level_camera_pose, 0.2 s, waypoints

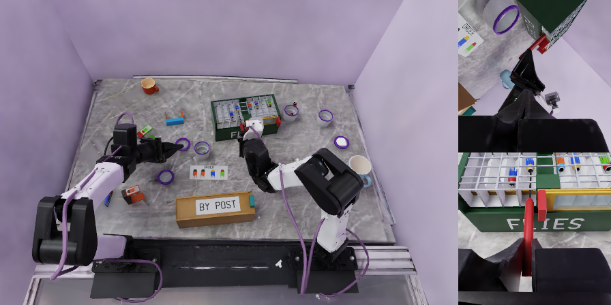R 79 872 573, -16 24 96, 99 0 16, 12. L -149 805 494, 59 55 60, -7 -70 71, 0. Camera 965, 2 86 51, 100 -2 0
R520718393484524596599500516012 L463701374559555560493430571000

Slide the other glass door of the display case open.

R519718394484523596599501516000
